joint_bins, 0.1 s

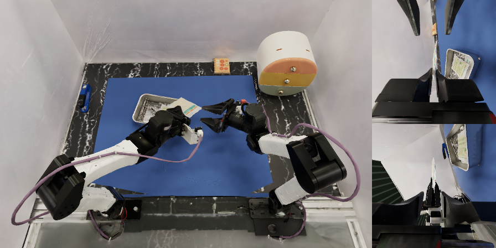R joints 22 88 31 48 -35 107, 314 -44 183, 54 83 -14, -37 9 -92, 50. L joints -45 75 42 11 -9 78, 328 54 189, 76 -54 -37, -37 11 -92, 6. Camera -174 15 944, 50 2 -86, 0 -100 -2

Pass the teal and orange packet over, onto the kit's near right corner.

131 134 133 130 131 128 125 128 128 128 128 128 128 0
